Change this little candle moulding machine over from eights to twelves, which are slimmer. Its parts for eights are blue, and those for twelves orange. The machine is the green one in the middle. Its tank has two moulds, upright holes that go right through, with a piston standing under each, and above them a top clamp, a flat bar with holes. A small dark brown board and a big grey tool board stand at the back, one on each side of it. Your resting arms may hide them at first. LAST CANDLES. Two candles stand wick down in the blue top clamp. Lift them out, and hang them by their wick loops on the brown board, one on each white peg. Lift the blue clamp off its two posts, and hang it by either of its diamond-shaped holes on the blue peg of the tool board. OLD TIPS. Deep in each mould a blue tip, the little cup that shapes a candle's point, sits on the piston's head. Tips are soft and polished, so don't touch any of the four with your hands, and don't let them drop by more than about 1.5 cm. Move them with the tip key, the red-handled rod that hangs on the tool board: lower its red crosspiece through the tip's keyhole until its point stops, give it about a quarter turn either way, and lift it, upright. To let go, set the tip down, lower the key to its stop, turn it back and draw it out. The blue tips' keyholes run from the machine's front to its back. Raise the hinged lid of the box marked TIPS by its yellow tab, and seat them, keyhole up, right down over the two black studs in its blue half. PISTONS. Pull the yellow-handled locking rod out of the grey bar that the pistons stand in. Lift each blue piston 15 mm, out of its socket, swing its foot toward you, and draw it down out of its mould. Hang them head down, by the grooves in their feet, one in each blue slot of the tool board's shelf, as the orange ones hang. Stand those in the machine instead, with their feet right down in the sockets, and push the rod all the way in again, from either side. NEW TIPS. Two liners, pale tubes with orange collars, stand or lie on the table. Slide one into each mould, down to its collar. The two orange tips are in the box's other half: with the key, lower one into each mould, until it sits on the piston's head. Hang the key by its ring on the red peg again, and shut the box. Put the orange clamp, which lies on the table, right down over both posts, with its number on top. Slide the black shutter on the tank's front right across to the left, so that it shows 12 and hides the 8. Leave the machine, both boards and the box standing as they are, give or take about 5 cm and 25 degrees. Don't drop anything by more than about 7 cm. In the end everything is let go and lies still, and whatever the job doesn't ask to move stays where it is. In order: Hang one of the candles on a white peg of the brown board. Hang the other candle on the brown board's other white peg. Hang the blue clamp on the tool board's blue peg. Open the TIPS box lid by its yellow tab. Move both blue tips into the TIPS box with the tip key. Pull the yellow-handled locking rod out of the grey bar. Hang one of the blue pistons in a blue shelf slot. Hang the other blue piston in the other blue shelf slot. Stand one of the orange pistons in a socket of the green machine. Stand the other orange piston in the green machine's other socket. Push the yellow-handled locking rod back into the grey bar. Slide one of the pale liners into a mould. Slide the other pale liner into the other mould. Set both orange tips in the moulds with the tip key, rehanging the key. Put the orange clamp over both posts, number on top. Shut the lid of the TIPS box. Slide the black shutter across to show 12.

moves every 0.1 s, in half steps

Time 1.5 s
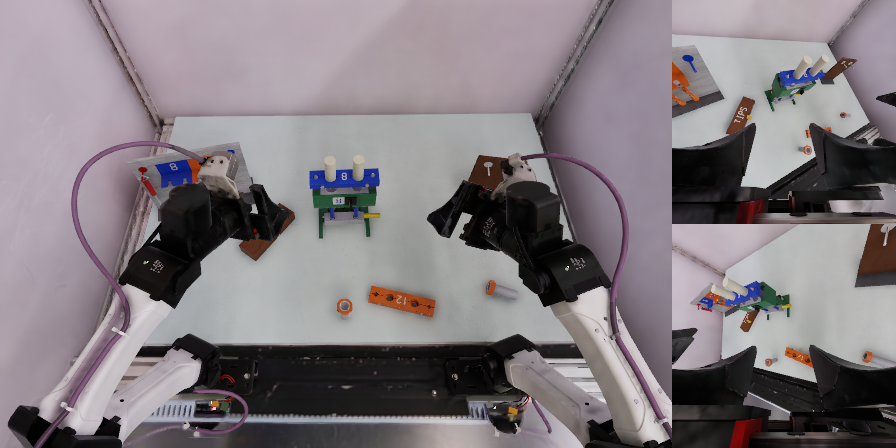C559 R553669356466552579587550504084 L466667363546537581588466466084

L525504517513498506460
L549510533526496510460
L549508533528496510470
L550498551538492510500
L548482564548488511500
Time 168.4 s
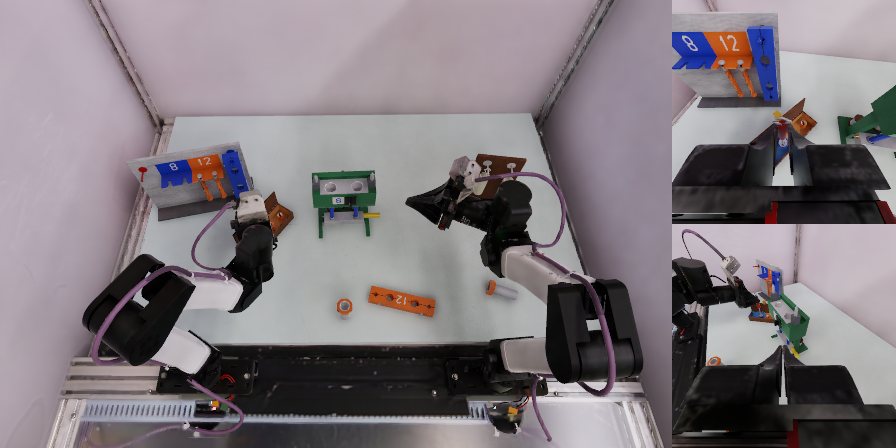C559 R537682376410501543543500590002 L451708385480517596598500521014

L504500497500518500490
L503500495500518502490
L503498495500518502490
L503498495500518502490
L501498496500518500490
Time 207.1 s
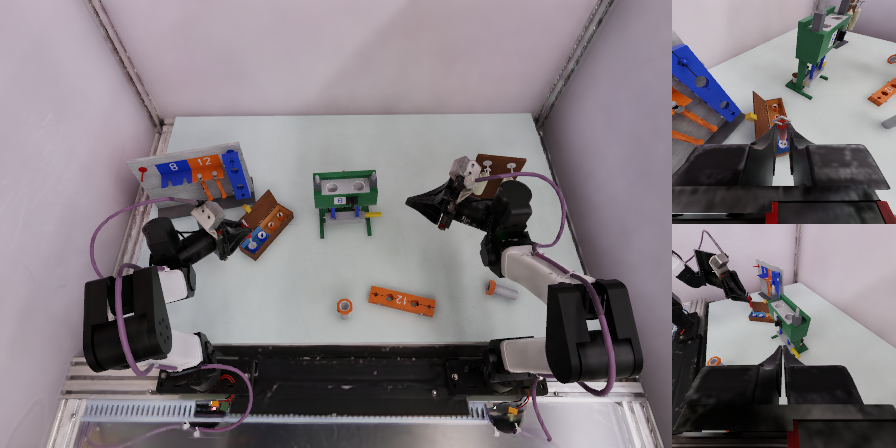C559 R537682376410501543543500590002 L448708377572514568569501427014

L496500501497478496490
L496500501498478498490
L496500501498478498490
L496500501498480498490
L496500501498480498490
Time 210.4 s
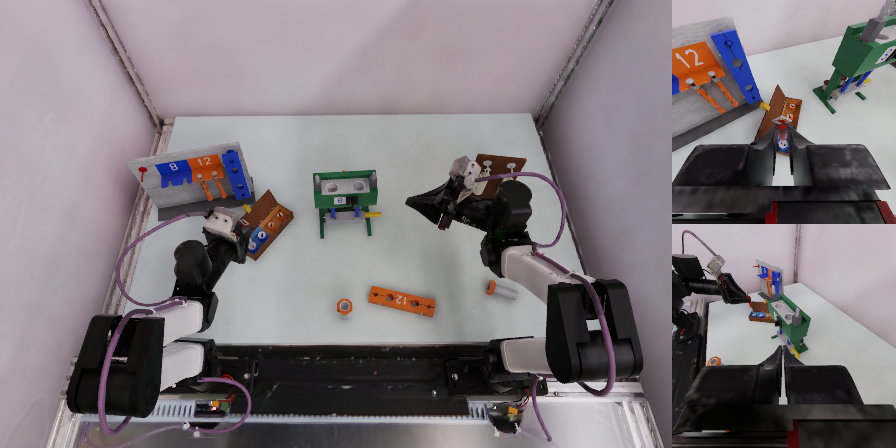C559 R537682376410501543543500590002 L447708377533515593594502466014

L492500503499476496490
L492500503499476494490
L492500501499478494490
L492500501499478494490
L492500501499480494490
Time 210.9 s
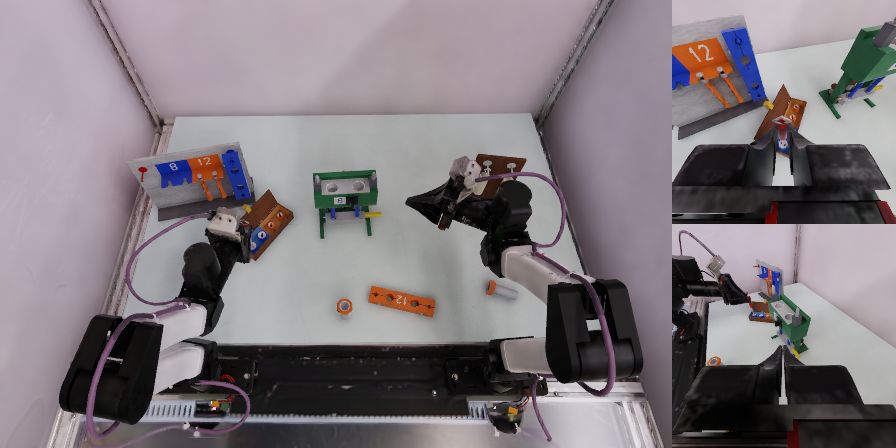C559 R537682376410501543543500590002 L447708377523515596597502477014

L494500501499480496490
L494500501499480494490
L494500501499482496490
L494500501499482496490
L494500503499484496490
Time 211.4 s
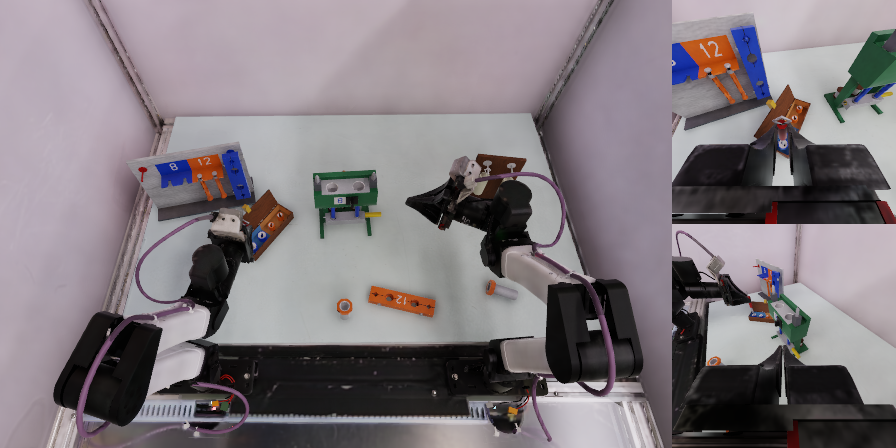C559 R537682376410501543543500590002 L447708377515515598599501485014

L494500503499484496490
L492500503499484496490
L493500505499486496490
L495500505499486496490
L495500505499488496490
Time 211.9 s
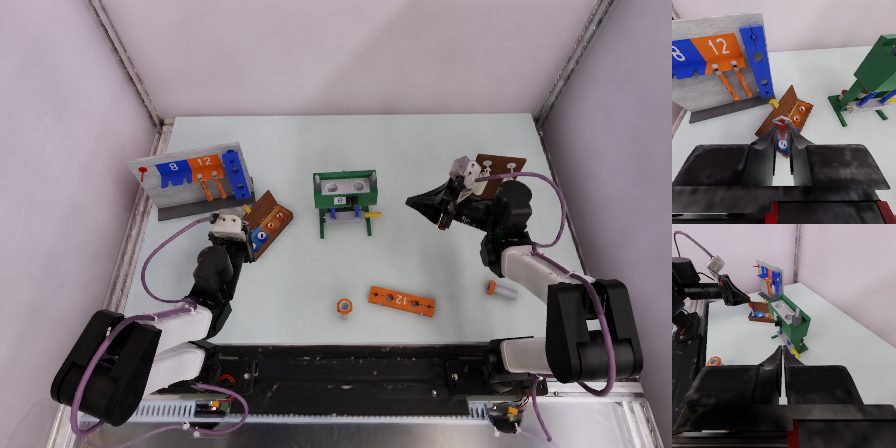C559 R537682376410501543543500590002 L446708377508515599600501492014

L497500505500488498490
L497500507500490498490
L499500506500490498490
L499500506500492498490
L499500506500492498490
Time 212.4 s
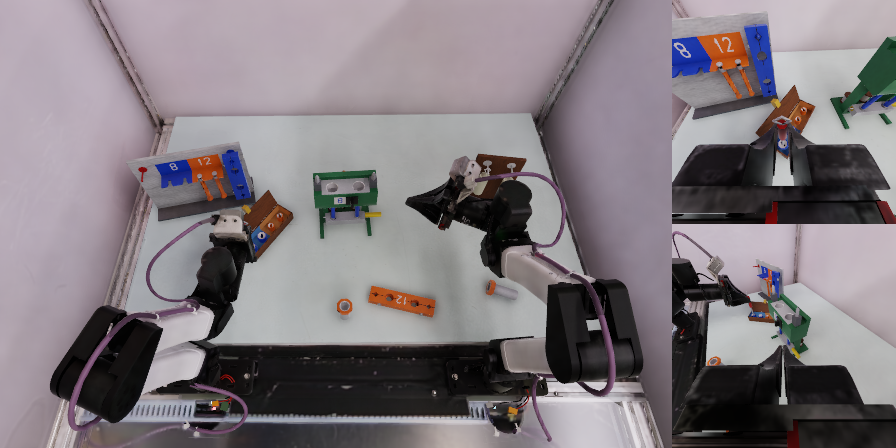C559 R537682376410501543543500590002 L446708376504514599600500496014

L499498506
L501498506
L501500504
hold
hold
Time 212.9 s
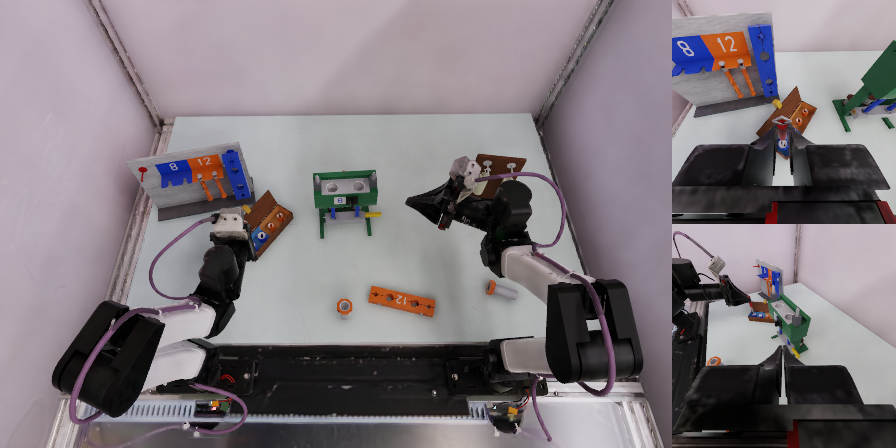C559 R537682376410501543543500590002 L445708377501515599600500499014

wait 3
L504498499
L504498499
L504496499500504500490
L506496499
L504496499
